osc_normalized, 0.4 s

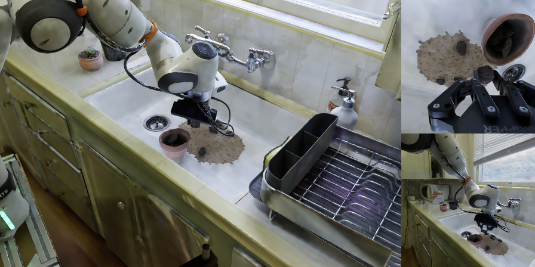R 633 7 146, 9 31 -95, -66 73 17, 28. Camera 91 -843 918, 43 64 -63, 83 -56 0

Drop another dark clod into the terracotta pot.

[-0.206, 0.030, -0.034, -0.002, -0.002, 0.004, 1.00]
